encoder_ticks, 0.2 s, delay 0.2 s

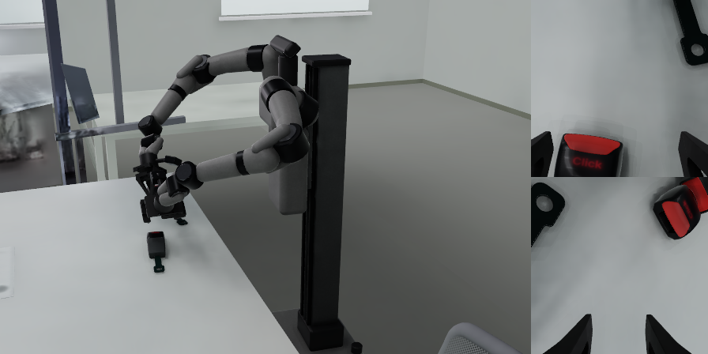R joints -77 35 -94 -80 4 -32 -27, 467 -6 86, 0 65 -76, 59 61 52, 32. L joints -36 70 -48 -114 26 12 -52, 459 142 72, 5 -66 -75, -100 -8 1, 75. Torso joints 520. Base. Camera 608 1874 825, -24 -91 -34, -97 26 0
1177,2445,976,1141,2097,1689,1738,32,1634,2848,1500,749,2347,2187,1457,75,520,0,0,2048

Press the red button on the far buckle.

1201,2373,1023,1148,1985,1714,1769,26,1644,2858,1534,822,2335,2112,1381,76,520,0,0,2048
